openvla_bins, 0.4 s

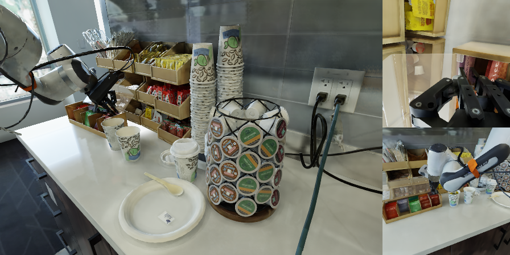R -352 -71 1019, 34 58 74, -48 79 -39, 15. Camera 453, -4 -90 -42

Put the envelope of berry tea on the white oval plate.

129 132 130 128 128 128 43
